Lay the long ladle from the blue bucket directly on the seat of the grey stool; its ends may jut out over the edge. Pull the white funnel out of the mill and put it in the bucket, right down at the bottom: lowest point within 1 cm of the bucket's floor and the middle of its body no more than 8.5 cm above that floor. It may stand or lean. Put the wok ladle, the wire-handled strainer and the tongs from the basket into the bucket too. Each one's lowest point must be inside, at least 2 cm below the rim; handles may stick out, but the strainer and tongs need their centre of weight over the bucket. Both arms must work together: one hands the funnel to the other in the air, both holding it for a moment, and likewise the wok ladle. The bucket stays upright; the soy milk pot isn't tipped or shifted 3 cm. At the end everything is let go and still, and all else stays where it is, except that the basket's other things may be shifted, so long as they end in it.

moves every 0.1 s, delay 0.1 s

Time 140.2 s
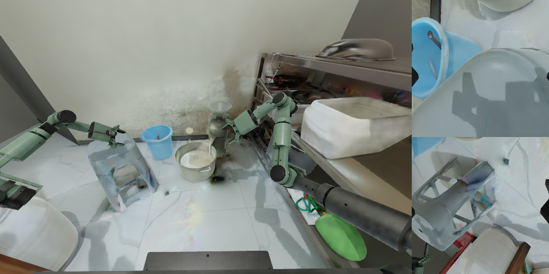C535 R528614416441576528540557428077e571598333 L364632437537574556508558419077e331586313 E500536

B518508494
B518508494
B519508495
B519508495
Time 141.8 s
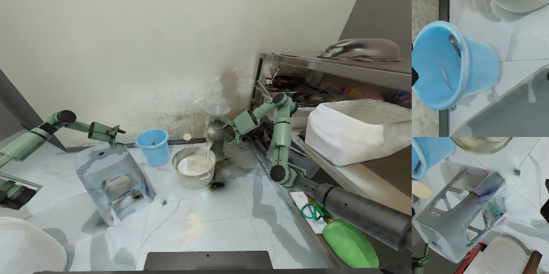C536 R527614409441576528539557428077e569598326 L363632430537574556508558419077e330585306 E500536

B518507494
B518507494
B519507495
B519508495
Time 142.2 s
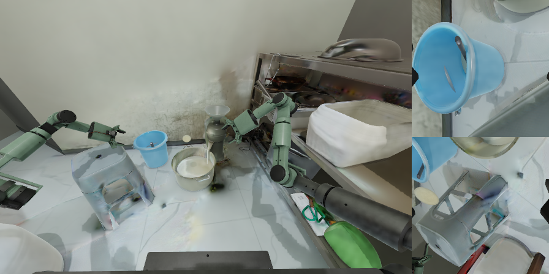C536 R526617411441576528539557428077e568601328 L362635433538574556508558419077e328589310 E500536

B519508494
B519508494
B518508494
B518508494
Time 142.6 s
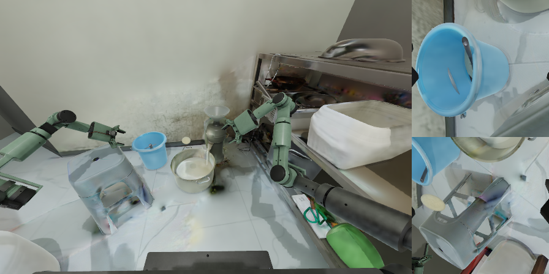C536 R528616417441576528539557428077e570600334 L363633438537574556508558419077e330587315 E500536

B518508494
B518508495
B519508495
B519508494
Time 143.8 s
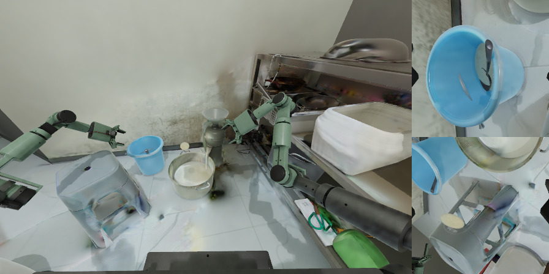C536 R529616414441576528539557428077e571600331 L365634436538574556508558419077e331588313 E500536

B519508494
B518508494
B518508495
B518508495
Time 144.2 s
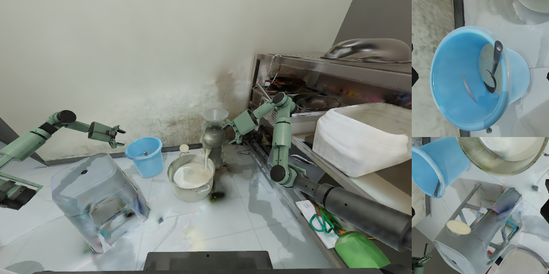C536 R526617411441576528539557428077e568601328 L362634433538574556508558419077e328588310 E500536

B518508494
B519508494
B519508494
B519507494
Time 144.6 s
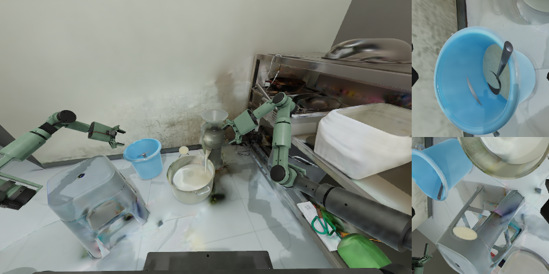C535 R528619411441576528539557428077e570603328 L363637432537574556508558419077e330591309 E500536

B519507494
B518508495
B518508495
B518508495
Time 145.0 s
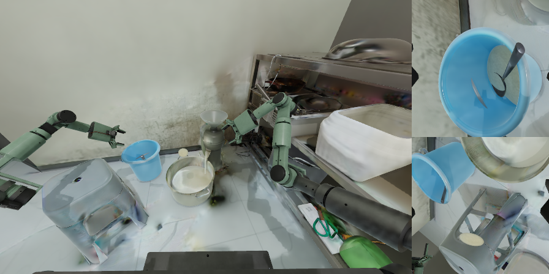C536 R526616411441576529538557428077e567600328 L361634435538574555507558419077e327588312 E500536

B518508494
B518508494
B519508494
B519508494
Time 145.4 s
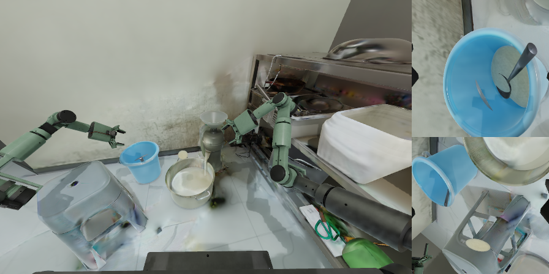C536 R528615413441576528539557428077e570599330 L364633436538574556507558419077e330587313 E500536

B519508495
B519508495
B518508494
B518508494
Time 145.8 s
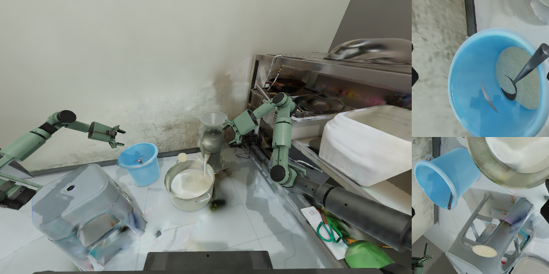C535 R523614411441576528539557428077e565598328 L359632434538574556507558419077e325586311 E500536

B518507494
B518507494
B518507495
B518508495
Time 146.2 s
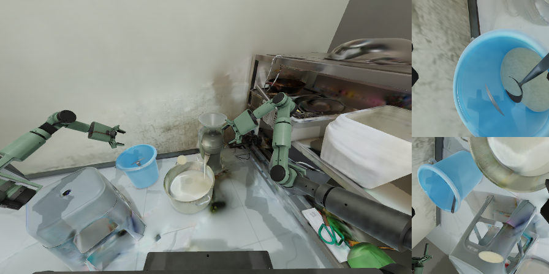C536 R527619411441576527540557429077e570603329 L362637430537574556509558419077e330591306 E500536

B518508495
B519508495
B519508494
B519508494
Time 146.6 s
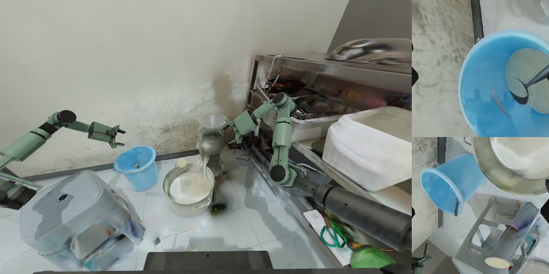C536 R525622412441576528539557428077e567606329 L361639434538574556508558419077e327593311 E500536

B518508494
B518508494
B518508494
B518508495
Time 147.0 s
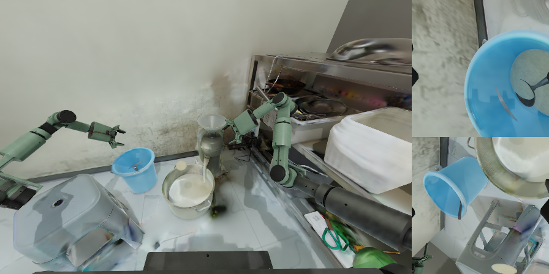C536 R525617412442576529538557427077e565601329 L361635436539574555506558418077e325589314 E500536

B518508495
B519508495
B519508494
B519508494
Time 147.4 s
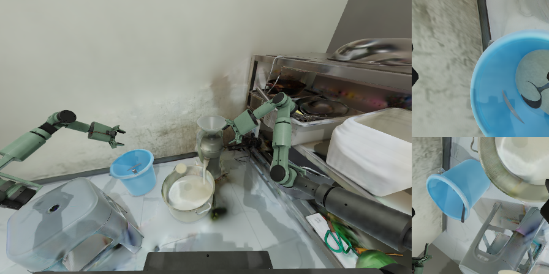C535 R527614413441576528539557428077e569598331 L363632435538574556508558419077e329586312 E500536

B518508494
B518508494
B518508495
B518508495
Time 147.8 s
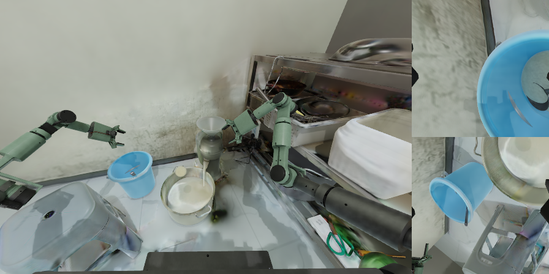C536 R528614411441576528539557428077e570599328 L364632433538574556508558419077e330586310 E500536

B518508494
B518508494
B518508494
B518507494
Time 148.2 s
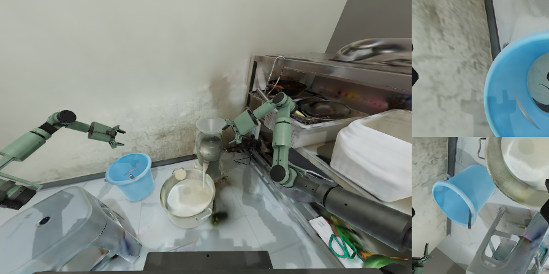C535 R527613414441576528540557428077e569597332 L362631435537574556508558419077e330585312 E500536

B519507495
B519508495
B519508495
B518508494
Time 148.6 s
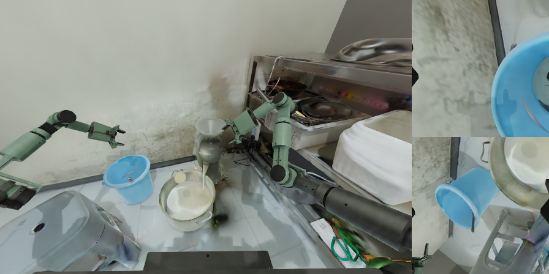C536 R524616413441576528539557428077e566600330 L360634435538574556507558419077e326588312 E500536

B518508494
B518508494
B518508494
B518508494
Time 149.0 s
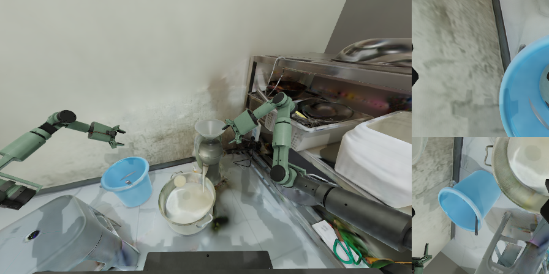C536 R527616412441576529538557428077e568600329 L362633435538574556507558419077e328587312 E500536

B518508495
B518508495
B519508494
B519508494
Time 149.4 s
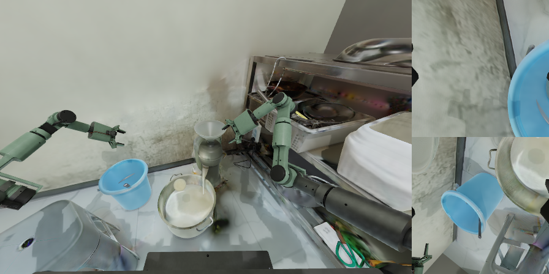C535 R525610413441576528539557428077e566595330 L360628436538574556507558419077e326582313 E500536

B519508494
B518508495
B518508495
B518508495
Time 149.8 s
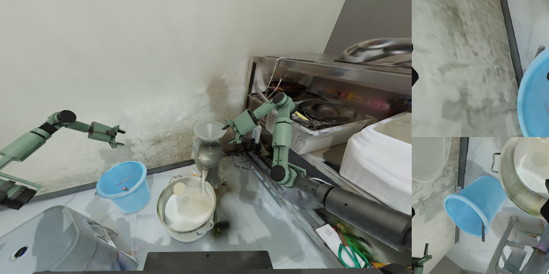C535 R524615413441576528540557428077e566599330 L359633433537574556508558419077e327587310 E500536

B518508494
B518508494
B518508494
B518508494
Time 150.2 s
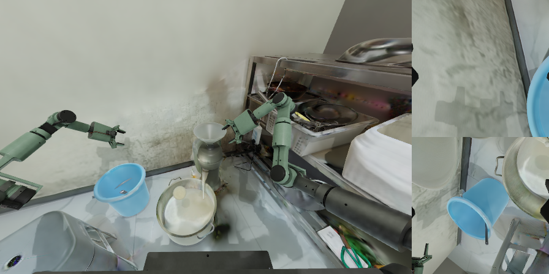C536 R525616413442576529538557427077e566600330 L361634437538574555506558418077e326588315 E500536

B518508494
B519508494
B519508495
B519508495
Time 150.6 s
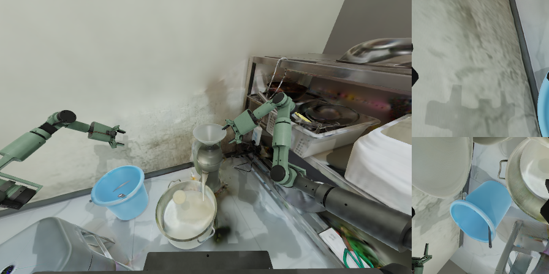C536 R526615413441576529539557428077e567599330 L362632436538574556507558419077e328586313 E500536

B518508495
B518508495
B518508494
B518508494
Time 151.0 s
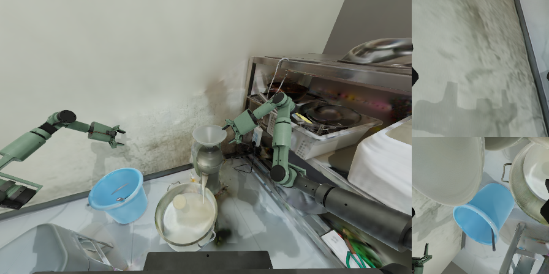C535 R527615413441576528539557428077e568600330 L362633435538574556508558419077e329587312 E500536

B514506496
B509504497
B504502498
hold
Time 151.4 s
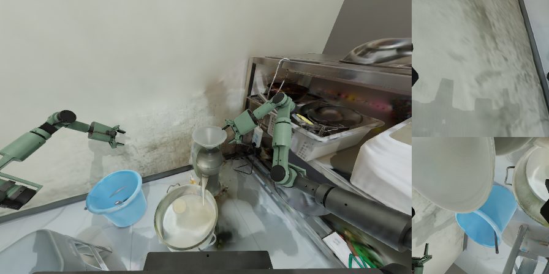C535 R528615413441576528539557428077e570599330 L363633434538574556508558419077e330587311 E500536

hold
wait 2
L504503498499501502500e501500501
L513512491498507507500e503500503
L523524481497514513500e505500505
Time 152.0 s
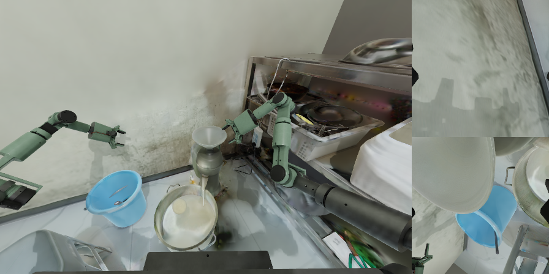C535 R528615412441576528539557428077e570599330 L365635432536577553502556417077e331587311 E500536

L532535470495520519500e508500507
L536544460493527524500e511500510
L536549451491532527500e513500513
L531552442490536530500e515500513
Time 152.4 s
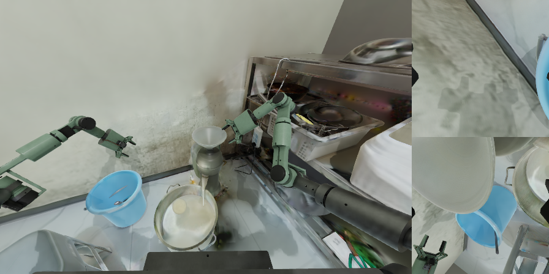C535 R528615412441576528539557428077e570599330 L380654415524592532452540422077e335587315 E500536

L524550436490539531500e516501513
L515546434490541532500e517502513
L506541433489543532500e519502514
L498532437488542531500e520503514
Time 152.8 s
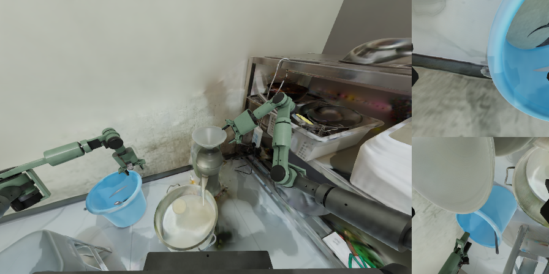C535 R528615412441576528539557428077e570599330 L387674386489599512406493467077e342588321 E500536

L491525442488541530500e521503513
L488515449488540527500e519503511
L486509455488536525500e518503510
L486504463489533522500e517503509
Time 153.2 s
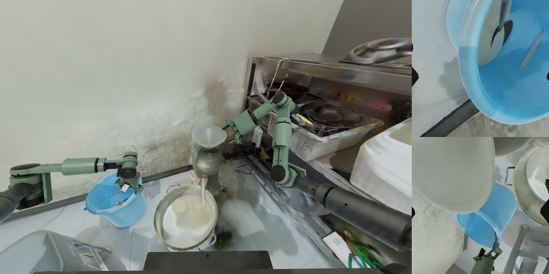C535 R528615412441576528539557428077e570599330 L382682363455588511416453529077e350589326 E500536

L488501471491528519500e514503507
L490498479493522515500e512502506
L493497486494517511500e508501504
L496498492497509506500e504501502
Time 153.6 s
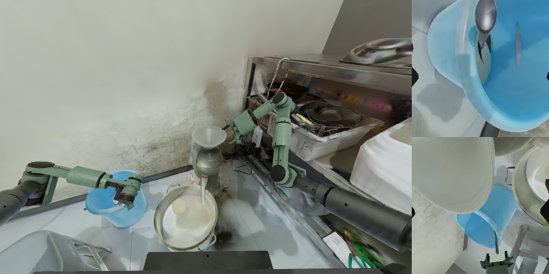C535 R528615412441576528539557428077e570599330 L377682353440578520445442560077e355590329 E500536

L499499497499503502500e501500501
hold
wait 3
L498503501500500499486
L495507502500499499486
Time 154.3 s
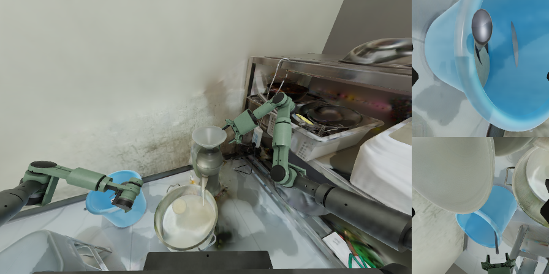C535 R528615412441576528539557428077e570599330 L377682353440577521447442562074e356590329 E500536

L494508503500499499476
L494508503499499499488
L494508503499499499482
L494508502500499499488
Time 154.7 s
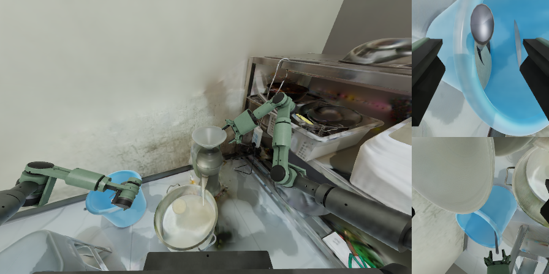C535 R528615412441576528539557428077e570599330 L375685354441578520446444562046e354590328 E500536

L494509502500500499486
L493509502
L493509502
L494508502
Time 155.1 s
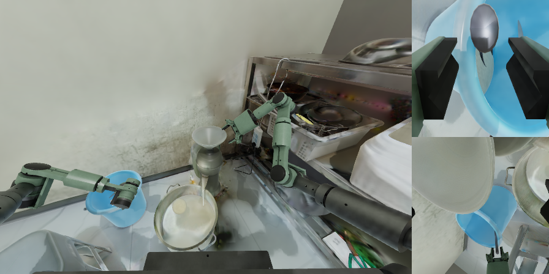C535 R528615412441576528539557428077e570599330 L372689355442579520445444562032e352590326 E500536

L494508501
L494508501
L493508502
L493508502
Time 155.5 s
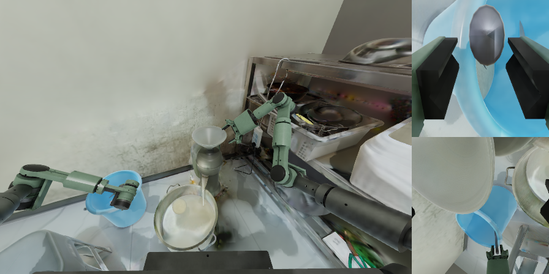C535 R528615412441576528539557428077e570599330 L370693356442579520445444562032e351591325 E500536

L494508501
L494508502
L494508502
L494508501
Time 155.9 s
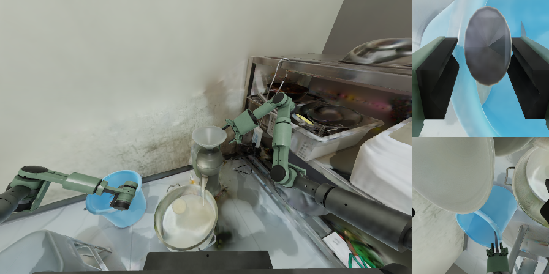C535 R528615412441576528539557428077e570599330 L367696356442579520445444562032e351592325 E500536

L497504501500499500468
L499501500500499500468
L500500500500500500480
L500500500500500500485
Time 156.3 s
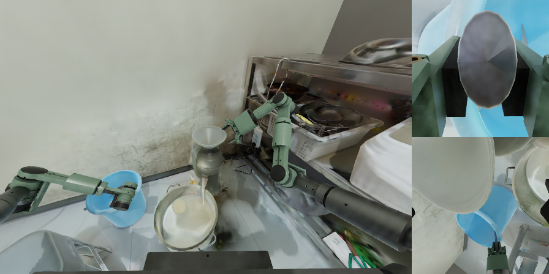C535 R528615412441576528539557428077e570599330 L366697357441579519445444562015e350591324 E500536

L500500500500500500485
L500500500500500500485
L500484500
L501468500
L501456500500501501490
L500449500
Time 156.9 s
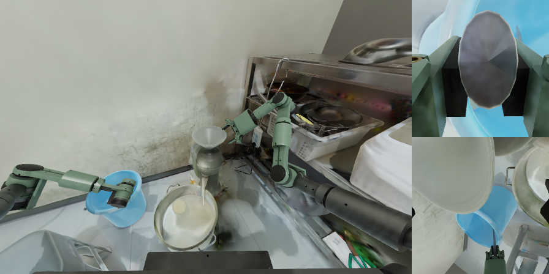C535 R528615412441576528539557428077e570599330 L366686356441579519446445564015e348587325 E500536

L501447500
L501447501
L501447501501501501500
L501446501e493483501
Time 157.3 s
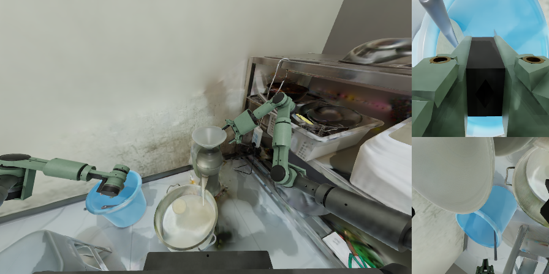C535 R528615412441576528539557428077e570599330 L367663356441578520447443563000e344578326 E500536

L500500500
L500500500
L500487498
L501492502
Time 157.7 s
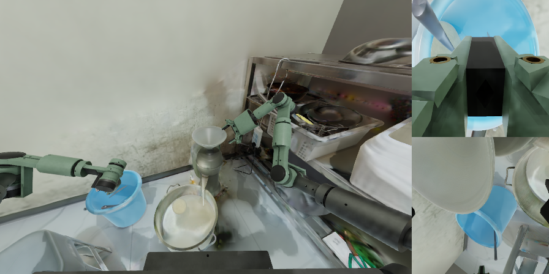C535 R528615412441576528539557428077e570599330 L367656356441578521447443563000e343576326 E500536

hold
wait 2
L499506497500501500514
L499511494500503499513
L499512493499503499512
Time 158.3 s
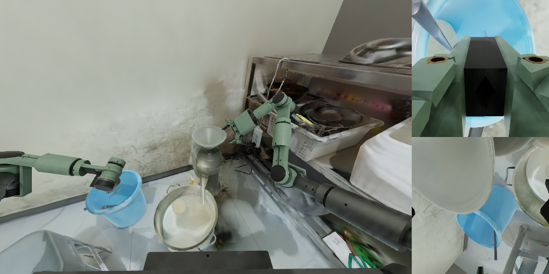C535 R528615412441576528539557428077e570599330 L367659355441578522448443564010e342576326 E500536

L498512493499503500500
L499507496e496511493
L499508495500501499517e496512492
L499512493500502499517
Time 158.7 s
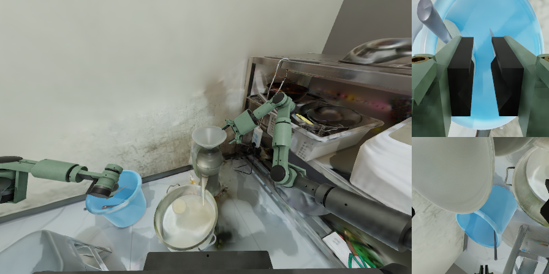C535 R528615412441576528539557428077e570599330 L366663353443579523450444566016e340579323 E500536

L499512493500503500513
L499512493500503499500
L499511494
L498510494499502500517e495512490
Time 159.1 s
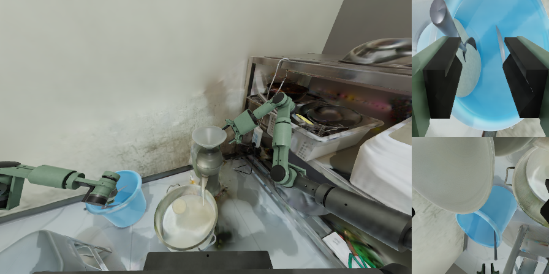C535 R528615412441576528539557428077e570599330 L366668350444579525452445568028e339583320 E500536

L499510495499503500517e495514489
L499510494500502499512
L499508495
L499507496500502500500
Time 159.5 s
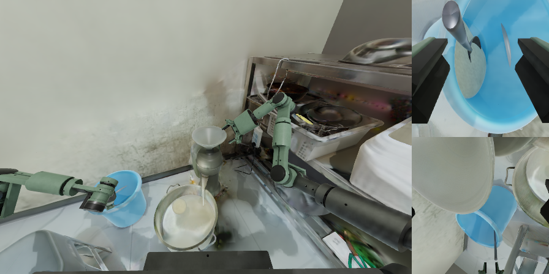C535 R528615412441576528539557428077e570599330 L366672348446580527454445570044e337586317 E500536

L499507496
L499506496e497509491
L499505497500501500500e496510490
L500503498
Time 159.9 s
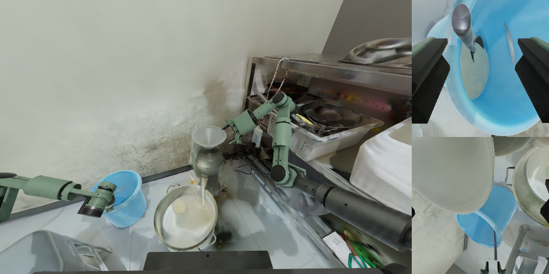C535 R528615412441576528539557428077e570599330 L365674346446580528455445571044e336588315 E500536

L500503498500501499512
L500504498500501499512
L499504498499501500510
L500503498e498509492
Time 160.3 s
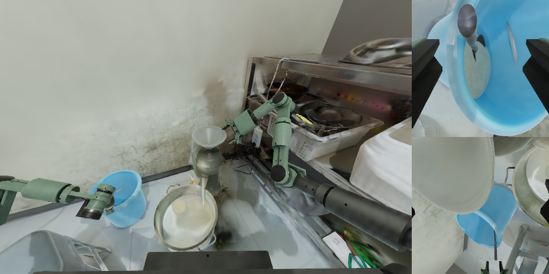C535 R528615412441576528539557428077e570599330 L365676346448580528456446572054e335590313 E500536

L500503498e498511490
L500504497500501500500
L499504497
L500504498
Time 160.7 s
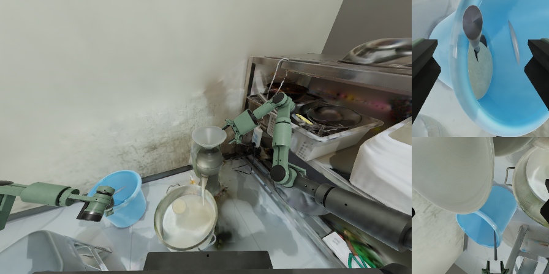C535 R528615412441576528539557428077e570599330 L365677345447580529457446572054e335593310 E500536

L499503498500501499500
L499503498e496505492
L499504498e498508492
L500504498
